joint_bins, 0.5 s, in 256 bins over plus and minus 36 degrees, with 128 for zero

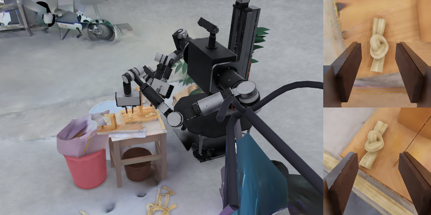R joints 160 -114 -131 -90 24 119 37, 407 62 525, 50 28 -82, 49 -87 0, 35. L joints -155 -103 137 -69 -56 107 41, 567 69 525, -8 -30 -95, -97 26 0, 29. Camera 868 1477 1529, -28 -78 -56, -94 34 0

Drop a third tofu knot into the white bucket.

122 122 129 147 110 115 120 120 128 128 128 128 128 128 128 105
